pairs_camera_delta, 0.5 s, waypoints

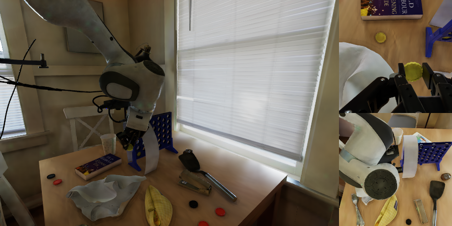R -161 126 674, -35 74 57, 65 -25 72, 31. Camera 461, -1 -97 -23

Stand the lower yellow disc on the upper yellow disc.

position x=+93 y=-98 z=+92 rotation rx=+27.6 ry=-4.8 rz=+32.9 grip=-30
